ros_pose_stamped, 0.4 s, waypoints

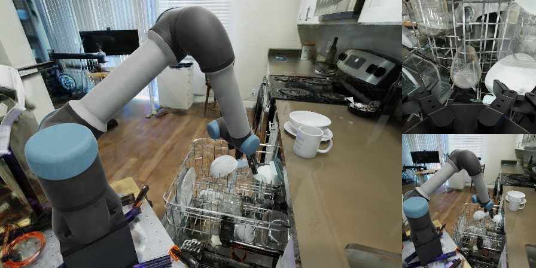R 656 4 -144, 13 -42 -90, 77 62 -18, 85. Camera 32 -425 435, 51 71 -49, 81 -58 1
pose: {position: {x: 0.6556, y: 0.0041, z: -0.1436}, orientation: {x: 0.405, y: 0.886, z: -0.168, w: 0.150}}
gripper: {position: 0.0849}

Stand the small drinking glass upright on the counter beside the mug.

pose: {position: {x: 0.6591, y: -0.0231, z: -0.1981}, orientation: {x: 0.404, y: 0.886, z: -0.173, w: 0.149}}
gripper: {position: 0.0850}
